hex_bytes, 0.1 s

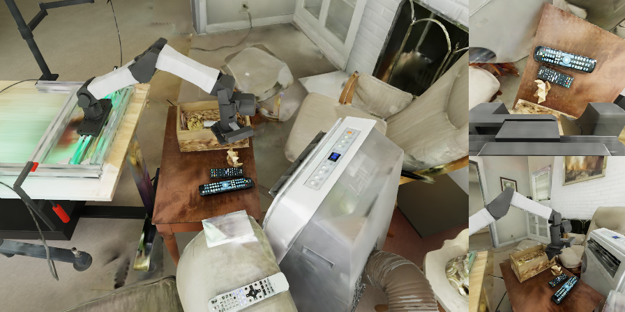R -32 800 824, 6 100 -7, -90 2 -43, 56. Camera 943, 0 74 67, 100 0 0

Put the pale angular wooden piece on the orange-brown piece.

8008008008008008003EE
